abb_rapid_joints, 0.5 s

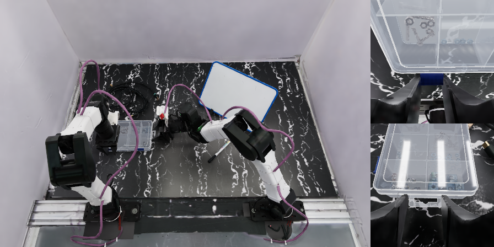R joints 45 129 72 37 -43 -12, 309 166 43, -1 97 -25, 100 0 -1, 42. L joints 7 92 59 -57 0 7, 229 334 48, 0 -1 -100, 0 -100 1, 26. Camera -182 29 957, 51 0 -86, 0 -100 -1
T_ROB_R: MoveAbsJ [45.3,128.9,71.7,37.3,-43.0,-12.4], vmax, fine, tool0;
T_ROB_R: g_MoveTo 41.7;
T_ROB_L: MoveAbsJ [7.2,91.8,58.7,-57.2,0.0,7.1], vmax, fine, tool0;
T_ROB_L: g_MoveTo 26.2;

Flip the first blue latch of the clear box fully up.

T_ROB_R: MoveAbsJ [45.4,129.0,71.8,37.0,-43.1,-12.7], vmax, fine, tool0;
T_ROB_R: g_MoveTo 30.2;
T_ROB_L: MoveAbsJ [6.3,105.5,71.3,-71.1,-1.7,5.7], vmax, fine, tool0;
T_ROB_L: g_MoveTo 21.0;
